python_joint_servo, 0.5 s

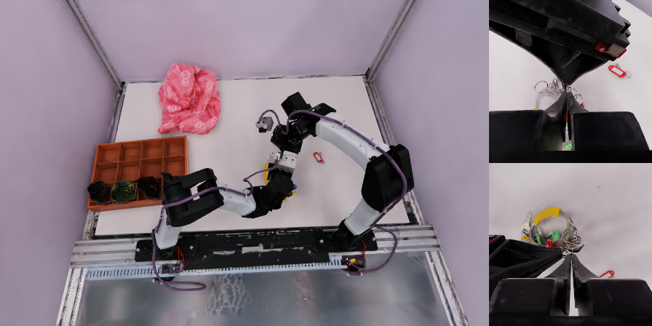R joints 28 96 77 -54 -18 -38, 289 -111 119, 10 42 -90, 94 -34 -5, 4. L joints -73 113 54 45 -53 -10, 263 -106 103, 93 -33 -15, -33 -94 -2, 2. Camera -177 47 947, 47 -2 -89, -5 -100 0
right.servo_j([0.494, 1.677, 1.351, -0.937, -0.321, -0.667])
right.gripper.move(0.004)
left.servo_j([-1.271, 1.975, 0.947, 0.787, -0.924, -0.176])
left.gripper.move(0.002)

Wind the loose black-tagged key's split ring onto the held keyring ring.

right.servo_j([0.529, 1.726, 1.426, -1.018, -0.228, -0.658])
right.gripper.move(0.000)
left.servo_j([-1.273, 1.975, 0.945, 0.785, -0.923, -0.175])
left.gripper.move(0.000)
